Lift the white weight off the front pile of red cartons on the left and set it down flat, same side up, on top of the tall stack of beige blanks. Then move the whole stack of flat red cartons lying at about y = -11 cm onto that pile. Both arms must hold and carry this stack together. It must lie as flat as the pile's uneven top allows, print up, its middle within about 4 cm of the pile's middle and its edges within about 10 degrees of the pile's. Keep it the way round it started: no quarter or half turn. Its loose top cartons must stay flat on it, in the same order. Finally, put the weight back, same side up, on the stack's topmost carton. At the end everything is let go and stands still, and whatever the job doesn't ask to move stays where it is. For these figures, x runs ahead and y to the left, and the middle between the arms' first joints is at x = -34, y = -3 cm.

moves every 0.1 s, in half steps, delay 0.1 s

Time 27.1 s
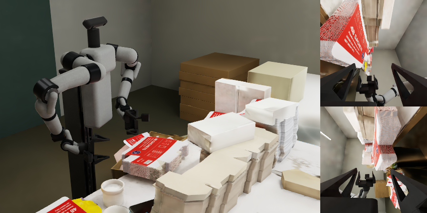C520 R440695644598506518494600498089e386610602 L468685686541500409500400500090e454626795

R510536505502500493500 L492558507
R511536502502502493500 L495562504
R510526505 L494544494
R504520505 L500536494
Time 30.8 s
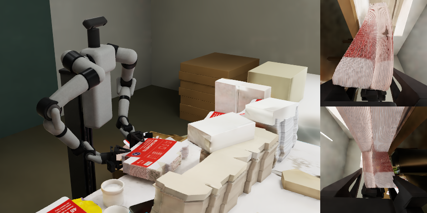C520 R465709650598501517499600500061e385630608 L478708674552501415501400499062e448649782

R505494496499500498460 L504496499499500498460
R507488495 L506488498
R511480494499500496490 L509480495499500496490
R518464491498500494490 L514466493498500494490
R523452492497500492490 L522454490497500491490
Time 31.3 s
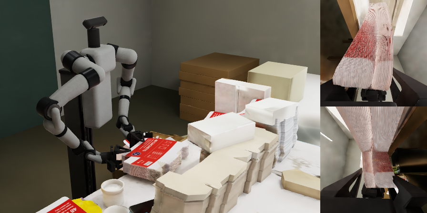C520 R465708650598503517497600501061e385629607 L478707674552502414502400498061e448648782

R529440487495500487490 L527440486493500487490
R535432485495500485490 L533434484493500486490
R528448490495500487490 L526450489494500489490
R519468493497500491490 L516470492495500493490
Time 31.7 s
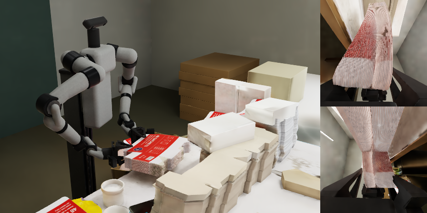C520 R468700648599500517500600499061e386625605 L482700672551499414498400500061e450646783

R512482498499500492490 L509482495496500495490
R510482499499500492490 L509482497496500495490
R512482498497500492490 L509482497496500495490
R511482496497500492490 L509482497496500495490
R510482499497500492490 L509482495496500495490
R509486497500498494490 L505488496
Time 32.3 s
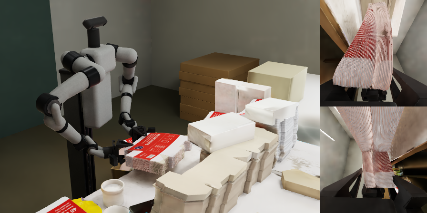C520 R468699648599499517502600499061e386625605 L482699672551498414497400501061e450646783

R508490497 L504490499
R506492498e492502501 L502494499
R504494499e492502501 L501496497
hold
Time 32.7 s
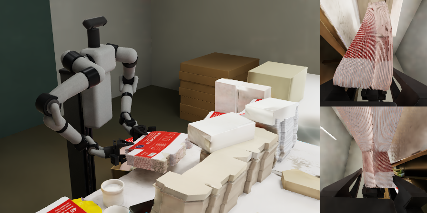C520 R470697647598496518504600498061e385624605 L483697672551496414495400502061e451646783

R497502503 L496504499
R497502503 L496504501
R496502501 L496504501
R499502503 L496504501
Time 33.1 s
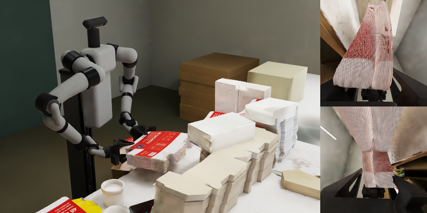C520 R470697647598496518504600498061e385624605 L483697672551496414495400502061e451646783

hold
hold
hold
hold
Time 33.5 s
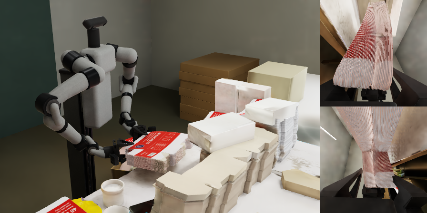C520 R469698648598497518504600498061e385625605 L483697672551496414496400502061e451645784

R509496507 L509496507
R517490513 L517490513
R537478527 L538474525
R554466538 L557462535501500496490
R547468530500500494490 L550464527500500494490
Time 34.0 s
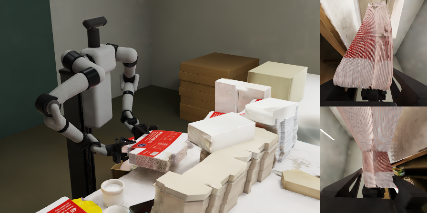C520 R474695652598499518501600499061e385626605 L488695677552498414498400501061e453641786

R546470528498500494490 L548466528500500494490
R551470537 L551468535
R558462545501500496490 L562456537500500494490
R544470527500500494490 L547466524501502491490
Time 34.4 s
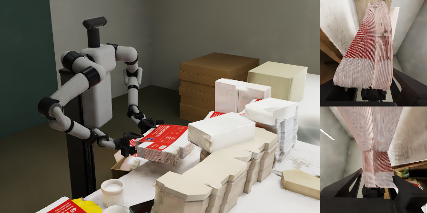C520 R483690659598498517502600500061e387631607 L497690683552499415497400500061e457633791

R542472530 L545470526500502494490
R548474540 L552470539
R558466550 L562458544500500494490
R542470530499500492490 L545464526499500492490
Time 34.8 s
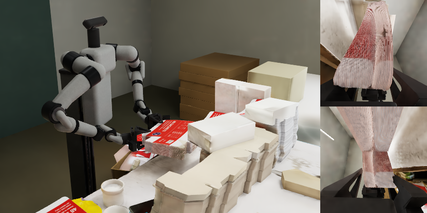C520 R490687665598498518502600500061e389635610 L504687689552499414498400500061e460626793

R540478530500500494490 L544474529502500493490
R548484545 L551482543
R557480558 L560474551
R539482537498500494490 L546476533499500492490
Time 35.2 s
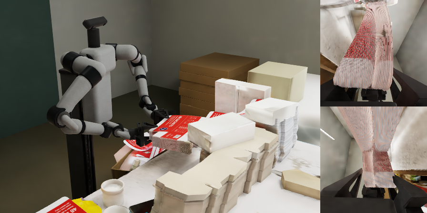C520 R500684674598497518503600501061e394643615 L513683698552499415497400499061e463618796

R539486537500500494490 L544482535500500494490
R543492550 L549488548501500496490
R552490564 L558482556
R538484542 L544478535500500494490
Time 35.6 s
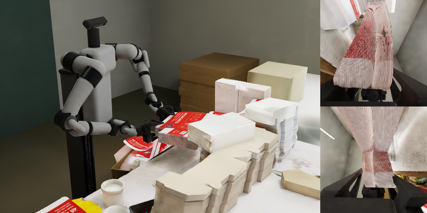C520 R507683682598496518503600502061e399650622 L521682707552500415496400498061e465613797

R539486539 L547480536502500493490
R547488549498500494490 L553484547500500494490e502486506
R554490563 L561482557500500494490e504486505
R535490545 L539484537
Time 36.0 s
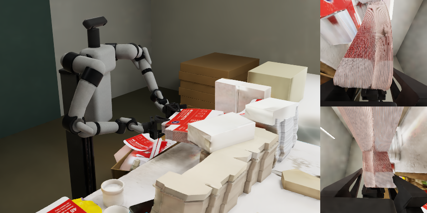C520 R516682690598494517506600502060e406656629 L529680715551499414494400498061e466610797

R533494546 L537488540
R544492552499500498490 L550488550
R556488563 L561482559
R540484541 L547478536500500494490
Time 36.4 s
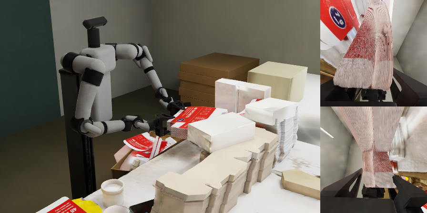C520 R521683699598495518504600503060e412659636 L534681723551500414495400497061e466609798

R540486541 L546480539500500494490
R546490552 L552484550
R552488564499500496490 L559482560
R538484542 L545478537498498494490
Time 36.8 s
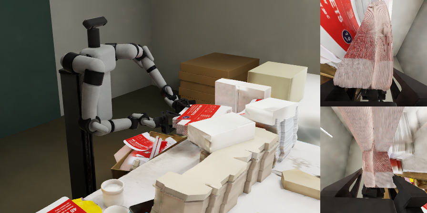C520 R530683709598495518505600503060e420662646 L543681734551500414495400496061e467611797

R539484544 L546478539498498494490
R547488554 L553482549
R555486565 L561478559498498494490
R539482544 L545476537498498494490
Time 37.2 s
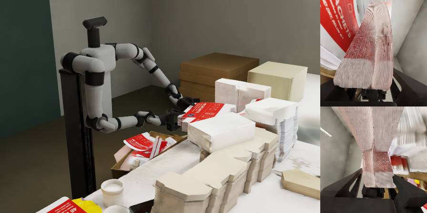C520 R537684718598495518504600503060e427662656 L550682743551501414495400496061e468615795

R538490542 L546484535498500494490
R545502548 L551496543
R546506552 L553498547
R534510537 L542504530498498494490
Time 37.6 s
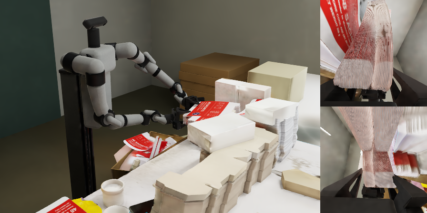C520 R543686725598495518505600503060e433660664 L556684750551501414494400496061e471621791

R527512522 L537506514495498493490
R522512515 L531506508496496495490
R519508517 L526502508
R515510518 L521504512
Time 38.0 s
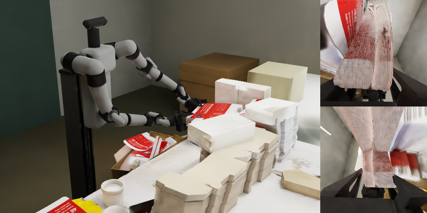C520 R547690728598492517507600503060e437658670 L561688752550499414492400497061e476628784

R509512520 L517506511
R506514517 L514508510
R505514513 L510508509
R500506513501500504516 L506506511
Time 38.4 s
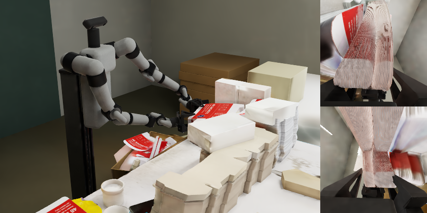C520 R550691729598491516509600502060e440657673 L563688753550497414490401497061e480630778

R498500511502500506516 L502506512
R496494512502498506514 L502504512
R493506515500498506500 L502504512
R492510513 L501504510
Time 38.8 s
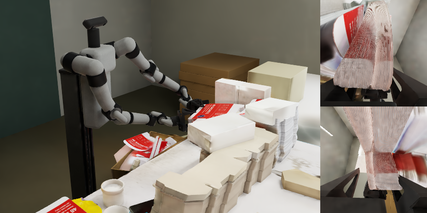C520 R551689729598491516509600503076e440657673 L563689753551497414490401498061e481630777

R492510513 L502504512
R492510513 L503504508
R492510513 L503502508
R492510513 L501502508
